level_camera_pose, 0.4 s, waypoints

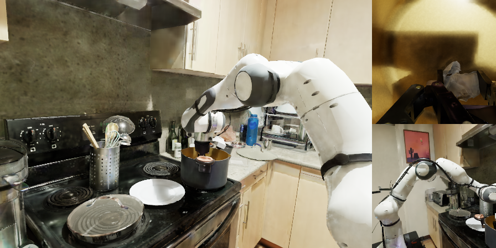R 90 403 978, 0 100 0, -10 0 -100, 48. Camera 441, 1 17 99, 100 -6 0
R523601494500600500490500400048

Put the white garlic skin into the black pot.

R523600494500600500490500400008
